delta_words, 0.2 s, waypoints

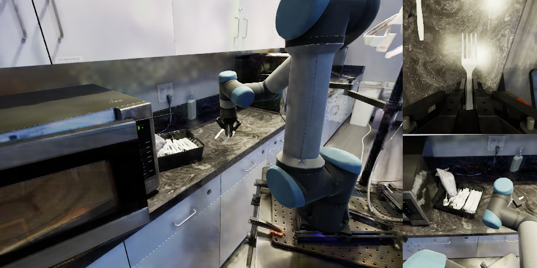R 133 415 925, 9 98 18, 90 0 -43, 9. Camera 508, -1 41 91, 100 1 0

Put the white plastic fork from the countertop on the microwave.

R up 3 away 1 tipaway 0 close 9
